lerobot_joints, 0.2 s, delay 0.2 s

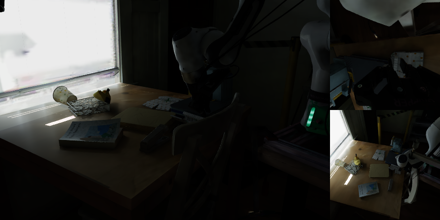R joints 81 21 -26 -131 -11 130 56, 300 325 76, 6 -43 -90, -13 89 -43, 27. Camera -438 1104 449, 75 -58 -33, -62 -79 0
{"j1.pos": 81.4, "j2.pos": 20.6, "j3.pos": -26.1, "j4.pos": -131.3, "j5.pos": -11.3, "j6.pos": 129.7, "j7.pos": 56.4, "grip.pos": 31}

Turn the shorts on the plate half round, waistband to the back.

{"j1.pos": 80.9, "j2.pos": 21.3, "j3.pos": -25.4, "j4.pos": -131.0, "j5.pos": -11.7, "j6.pos": 129.8, "j7.pos": 57.0, "grip.pos": 31}
